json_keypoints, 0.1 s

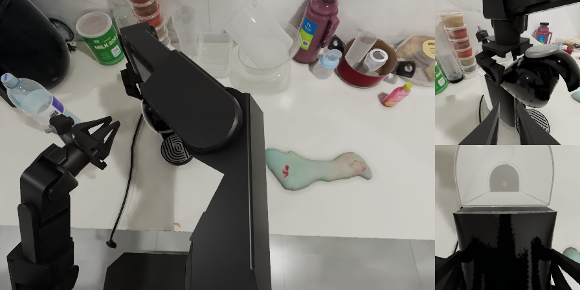R 600 -9 212, -4 1 -100, 37 -93 -2, 95. L 467 65 274, 85 -48 -21, -49 -87 0, 21. Camera 212 -191 761, 39 3 -92, 3 -100 -2
{"right": {"points": [604.4, -10.0, 331.8, 578.3, 43.9, 213.0, 621.3, -62.6, 210.8]}, "left": {"points": [364.8, 122.7, 299.5, 456.9, 47.3, 274.0, 477.1, 83.1, 274.2]}}

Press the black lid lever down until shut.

{"right": {"points": [619.2, -13.6, 323.2, 608.4, 22.8, 203.5, 623.0, -49.8, 203.0]}, "left": {"points": [358.0, 91.0, 314.0, 451.2, 16.9, 291.6, 467.7, 44.9, 291.5]}}
